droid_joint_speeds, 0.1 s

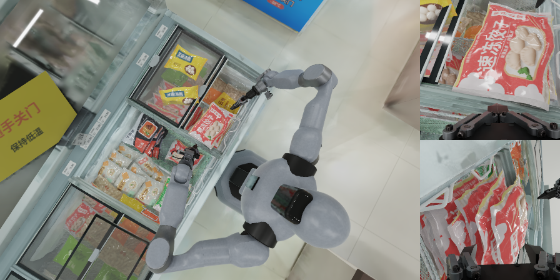R joints -6 14 -86 71 -60 30 62, 354 -340 350, 38 87 -32, 13 29 95, 71. L joints -33 -52 95 -105 -72 22 10, 421 -25 391, 10 -56 -82, -99 -17 0, 0. Camera 320 21 1627, 4 -9 -99, -85 -52 2

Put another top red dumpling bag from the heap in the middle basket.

[0.01, 0.00, -0.01, 0.00, 0.00, 0.00, 0.00, 0.22, -0.03, 0.00, -0.01, -0.01, 0.01, 0.01, 0.01, 1.00]
